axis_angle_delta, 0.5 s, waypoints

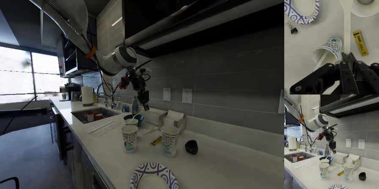R 553 -59 219, 3 -38 -93, 46 83 -32, 8. Camera 186 -359 340, 74 67 -10, 67 -74 0

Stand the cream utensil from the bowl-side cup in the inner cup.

position: -0.6 -3.8 2.3; rotation: -0.53 -0.76 -0.38 14.1; gripper: 0.0
